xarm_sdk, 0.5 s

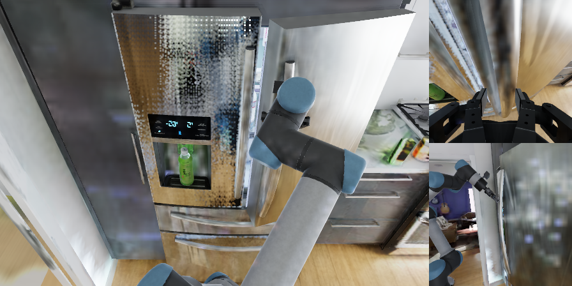R 419 -64 608, 65 -14 -74, -20 -98 0, 40. Camera -268 146 1106, 77 0 -64, 0 -100 0
arm.set_servo_cartesian([419.0, -64.2, 607.6, 179.8, -41.9, -11.6])
arm.set_gripper_position(401)

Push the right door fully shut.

arm.set_servo_cartesian([454.2, -43.8, 607.6, 180.4, -41.9, -15.3])
arm.set_gripper_position(402)
